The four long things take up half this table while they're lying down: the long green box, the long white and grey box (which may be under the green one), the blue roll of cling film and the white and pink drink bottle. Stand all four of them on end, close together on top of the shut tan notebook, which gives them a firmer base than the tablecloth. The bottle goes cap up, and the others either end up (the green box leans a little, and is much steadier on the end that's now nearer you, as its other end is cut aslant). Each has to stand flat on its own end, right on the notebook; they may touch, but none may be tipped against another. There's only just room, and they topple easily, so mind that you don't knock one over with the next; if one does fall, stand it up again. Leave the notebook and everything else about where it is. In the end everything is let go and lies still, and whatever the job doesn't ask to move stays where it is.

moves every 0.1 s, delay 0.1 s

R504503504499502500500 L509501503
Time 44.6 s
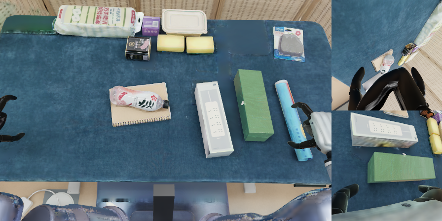C564 R601673325448575540507457590097e624600251 L401674330561560551489442581096e389612255

R508505507498505500500 L517502506
R511507512496509500500 L527502510
R511508513494513500500 L530503512
R512508514493515500500 L533503513
R512508513494515501500 L533503513500501498500
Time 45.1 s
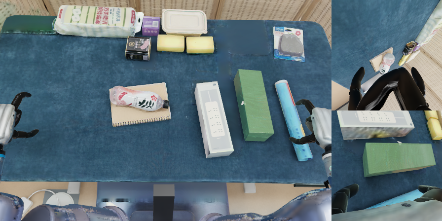C564 R607676330456579542522464591097e624600253 L413676334561560551489442581096e391614257

R512507514494515502500 L533502512
R511508514493515502500 L532502512
R511507514493515502500 L533502512499501499500
R511507513494516502500 L533502513498502499500
R511507513494516502500 L533502513498502500500
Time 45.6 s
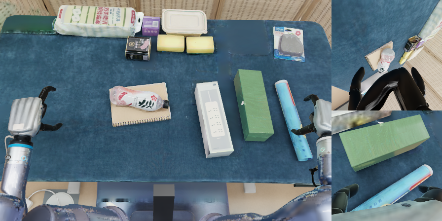C564 R614681337468585543549476584097e623602260 L431677341562561549491444582096e394620262

R510506513494515502500 L532502512498501500500
R509505512494515502491 L533502512497501500500
R509505511494516503491 L533502512497501501500
R508505510494516503491 L534502512497502501500
R508504510494515502500 L534502512496502502500
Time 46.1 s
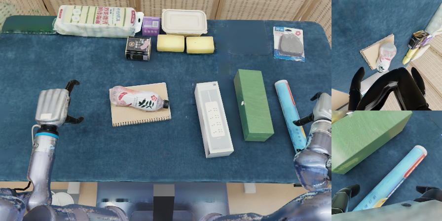C564 R620683342477589540570486570087e620605271 L447679347560566544495448585096e398625269

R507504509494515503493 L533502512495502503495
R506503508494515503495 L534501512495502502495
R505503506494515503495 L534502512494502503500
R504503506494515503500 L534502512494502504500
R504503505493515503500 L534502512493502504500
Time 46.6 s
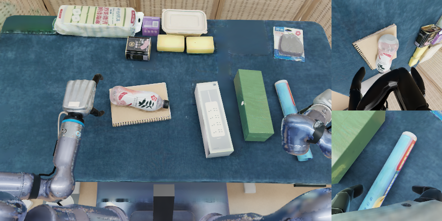C564 R623685345483592535587497550078e614607282 L463680353555575535502456590094e405628279

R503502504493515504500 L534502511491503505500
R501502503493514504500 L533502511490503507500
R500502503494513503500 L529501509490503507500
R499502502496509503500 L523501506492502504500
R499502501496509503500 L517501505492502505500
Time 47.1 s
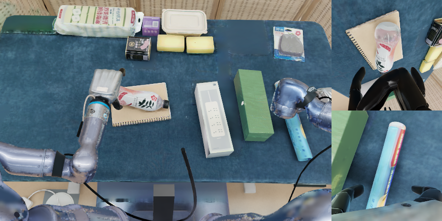C564 R625686347485595528595506530078e608607291 L475681357546586520511472595094e414628291

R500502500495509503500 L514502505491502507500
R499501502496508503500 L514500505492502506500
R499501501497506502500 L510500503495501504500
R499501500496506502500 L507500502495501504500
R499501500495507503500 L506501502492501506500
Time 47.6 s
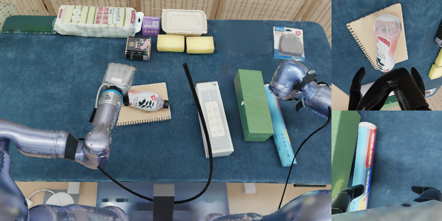C564 R625686347485596523598511519077e604607295 L480682358538592509515484597094e420625298

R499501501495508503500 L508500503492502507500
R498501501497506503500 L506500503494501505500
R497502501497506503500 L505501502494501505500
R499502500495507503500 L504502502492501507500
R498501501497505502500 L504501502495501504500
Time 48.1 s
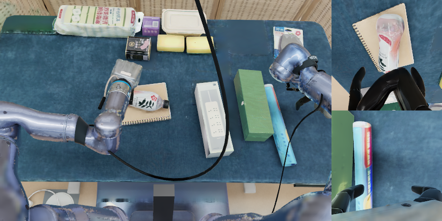C564 R625687347483597517598516505077e598607300 L483683359526596495519500598094e425621305

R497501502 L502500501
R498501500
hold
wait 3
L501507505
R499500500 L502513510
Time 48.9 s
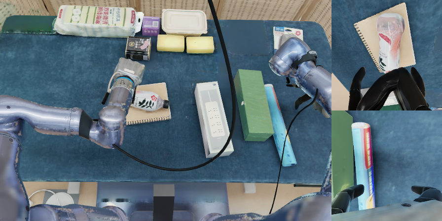C564 R625687347482597517598517504077e596607301 L483684361526596495519500598094e427620306

R498500499 L503522506
R497500499 L504529502
R497501499 L502531498
R497501499 L501528499
R497500499 L502521499
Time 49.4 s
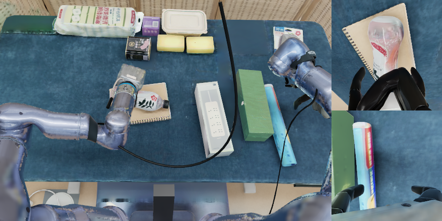C564 R623687347482597517598517504077e596608301 L483697363526596495519500598094e430625304

R497500499 L502517499
R497500499 L502512499500500500475
R496500499 L501509499500500501475
R495500499499500501500 L501505499500500500460
R495501499 L501502500500501500464
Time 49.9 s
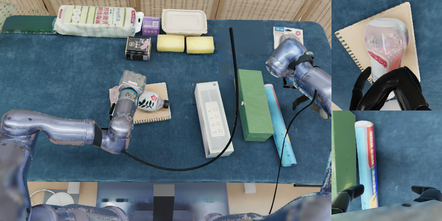C564 R622687346482597516598518504077e596608301 L484703362525597494519501598053e432627303

R496500499 L501500501500501500479e502494505
R496500498499499501500 L501500501500500500480e503494506
R495500499 L500500500500500500480
R496500499499500501500
R496499498 L500496500
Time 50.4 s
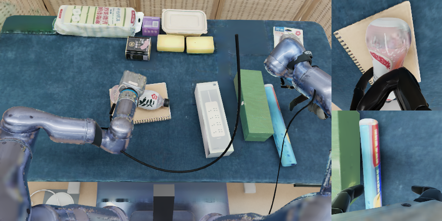C564 R620687346480597515598519504077e596608301 L484703362526596494519501598053e432626304

R495499498499499502500 L500491500
R494500499 L500486501
R496499499498500501500 L499482504502499498490
R496500499498500501494 L494481506504497492490
R495500499498500502494 L489481506505494488490
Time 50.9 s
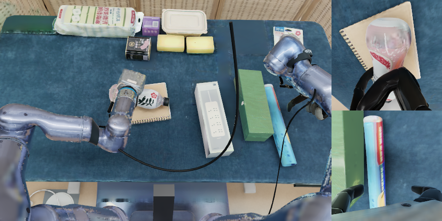C564 R617687345478597513598522505074e596607302 L483698361531595495518500598053e428625303

R496500498498499502495 L484482506506493486490
R497500499 L485483506506493484490
R497499500499500501500 L484484506506493483490e472498483
R498500499498500502500 L483483506506493483490e474498481
R498500500 L483484505506494485490
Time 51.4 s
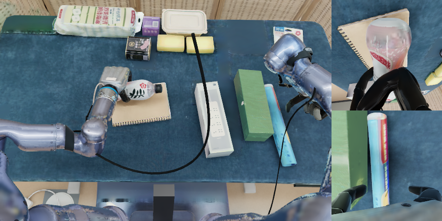C564 R616687344475596509597525505069e595607302 L476691363556582508503489599053e415625294

R498500500499500502500 L484485504506493484490
R498500500498499502494 L485485504506493483490
R498499501498499501494 L485485504506494483490
R498499501499500501500 L486487504506494484490
R498500500498500502500 L486488504506494484490
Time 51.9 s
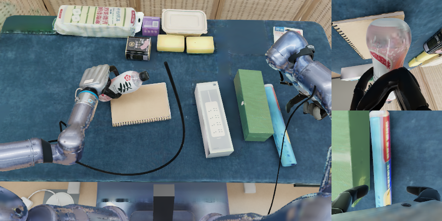C564 R615687344472596506596528504063e594606303 L467685365578558524484482597053e406628280

R499501500498500502500 L488490503505494483490
R499501501499499502500 L490491503505495484490
R498501501 L495493503504497491490
R499500500499500501500 L496494502504497490490
R500500500498500501500 L497493503504495485490
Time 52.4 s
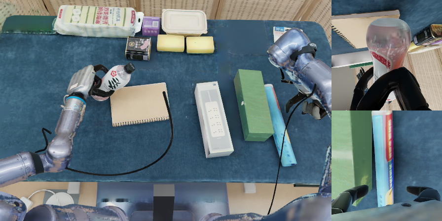C564 R614687344470595504595530504063e594606303 L464682366587538532473482594053e404631271

L495496502503496491490
R499501501499500501500 L497495502504497489490
R499501500498500502500 L498493503505496484490
L497496502505494484490
R500500500499500502500 L499496502505494483490
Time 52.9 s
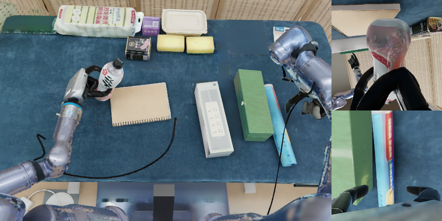C564 R614687344468595502595532504063e593606304 L461682366590514542460485590053e407636265

L500496502505495483490e510509499
R500500500498500502500 L500497502504495483490e509507502
L503497502504496483490
L505496502504496483490
R499501500498499501500 L505496502503496486490
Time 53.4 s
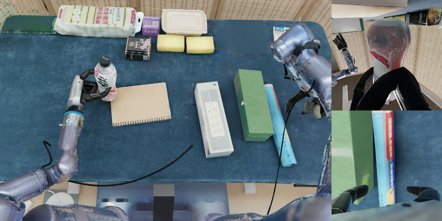C564 R614687344466594501594534503063e592606304 L460683367584484551448496585053e412641264

L505496502502497489490
L503495502502499494490e502500508
L502494502502500498490e499498508
L502494502
L501495501
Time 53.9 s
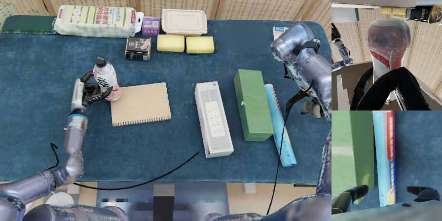C564 R614688344466594499594534504062e591606305 L461683367581477553445500584053e414642265

L502495501
L502494501
L501496501
L501497501
hold
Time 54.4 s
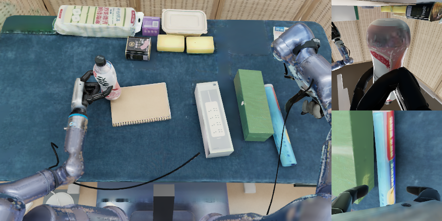C564 R614688344466594499594534504062e591607305 L461682367581475553445500584053e415642266

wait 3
R497508499 L506501503
R494516499 L512503507
R492524499 L512506507499501500490
R491528500 L507508505e505500513
R491526499 L502509503e504499512
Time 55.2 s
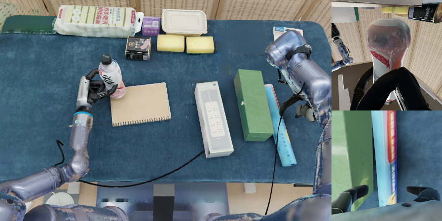C564 R611696344465594499594535503062e587610305 L465684369582476552446500584053e417643268

R492521500 L502507501
R496515500 L501506500
R497512500 L501505500
R498509500 L501503500500500501536
R498507500 L500502500500500501536e499497508
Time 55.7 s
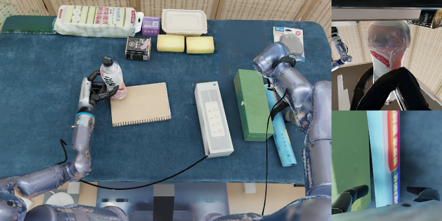C564 R608704344465594499594535503062e581615306 L465686370582476552446500584056e418643271

R499504501500500500460 L500502499500500500523e499496509
R501501501500500500460 L499505499499500500505
R501500501501500500481 L495505496
R500501500500500500480 L491505493
R501496500500500500480 L484506489
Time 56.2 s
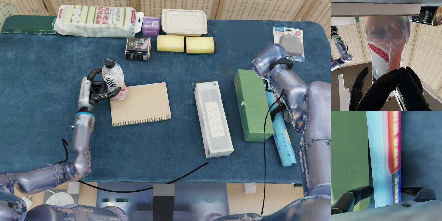C564 R607705344465594499594535504043e581615306 L463685368582475552446499584077e416641272

R500491500 L480506487
R502483500 L479504486e484490495
R503478500 L480502486e484489496
R504468500 L479493487498500501509
R504461500 L478485486498500501509
